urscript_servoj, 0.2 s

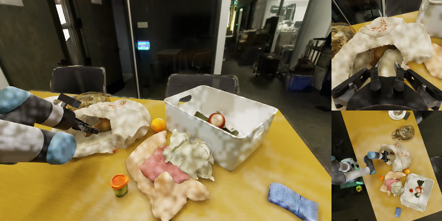R joints -171 -86 131 -177 -102 18, 521 163 91, 66 -11 -74, -21 -98 -4, 46. Camera 116 -335 470, 81 33 -48, 36 -93 -3
servoj([-2.9884, -1.4968, 2.2929, -3.0830, -1.7846, 0.3056])
rq_move(117)

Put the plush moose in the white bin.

servoj([-3.0846, -1.5699, 2.3387, -3.0659, -1.5577, 0.1119])
rq_move(118)
